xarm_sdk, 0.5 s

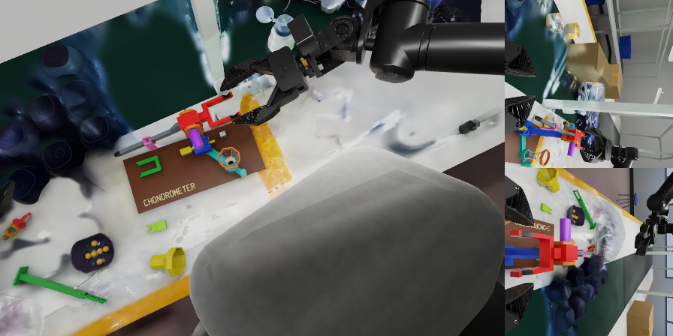R 408 -9 230, -1 92 -38, 100 2 1, 70. L 387 423 283, 52 -84 -18, -85 -53 0, 22. Camera 145 34 873, 19 -7 -98, -34 -94 0
right.set_servo_cartesian([408.1, -8.6, 229.5, 179.0, -67.6, 91.8])
right.set_gripper_position(639)
left.set_servo_cartesian([387.0, 422.7, 282.9, -179.2, -79.6, -59.0])
left.set_gripper_position(203)

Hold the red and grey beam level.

right.set_servo_cartesian([407.1, 4.0, 223.2, 179.4, -67.4, 91.4])
right.set_gripper_position(636)
left.set_servo_cartesian([387.1, 422.8, 282.9, -179.0, -79.6, -59.2])
left.set_gripper_position(218)
